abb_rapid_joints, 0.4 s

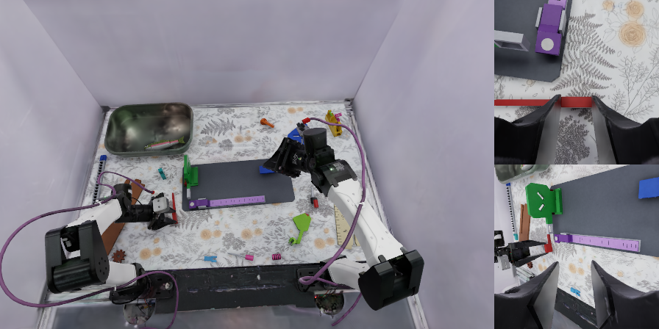R joints 16 75 67 -33 -22 40, 315 -125 235, 57 55 -61, 0 -74 -67, 38. L joints 11 87 36 -41 60 91, 226 218 42, 16 -85 -50, -98 -19 1, 34. Camera -81 -27 966, 48 -3 -88, -4 -100 1
T_ROB_R: MoveAbsJ [15.9,74.8,66.8,-32.9,-22.0,40.4], vmax, fine, tool0;
T_ROB_R: g_MoveTo 38.0;
T_ROB_L: MoveAbsJ [11.0,86.7,36.0,-40.6,59.7,90.9], vmax, fine, tool0;
T_ROB_L: g_MoveTo 33.9;

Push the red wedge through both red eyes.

T_ROB_R: g_MoveTo 38.6;
T_ROB_L: MoveAbsJ [11.0,82.6,40.8,-49.1,59.2,90.8], vmax, fine, tool0;
T_ROB_L: g_MoveTo 0.0;
